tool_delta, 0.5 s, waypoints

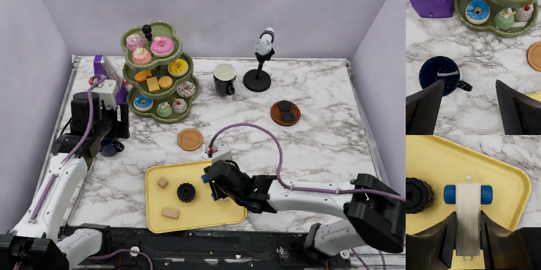R 43 886 363, -38 67 64, 87 2 49, 31. L -257 764 496, 7 58 81, 100 1 -10, 71. Camera 955, 0 86 51, 100 0 0

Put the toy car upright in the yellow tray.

R476502515499496498469 L500500500500500500501
